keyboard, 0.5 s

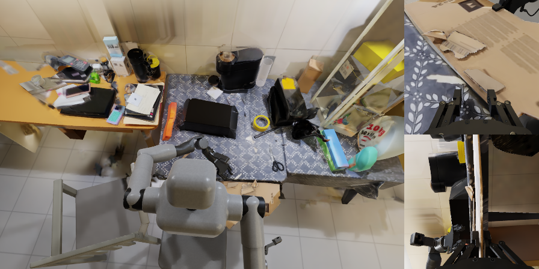R 328 1338 194, 6 3 100, -1 100 -3, 6. L 180 1295 403, 65 50 -57, -66 -1 -75, 35. Camera 1336, 1 88 47, 100 -1 0

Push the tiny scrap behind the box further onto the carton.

R> x6 L> a23 r1 w49 k1 q4
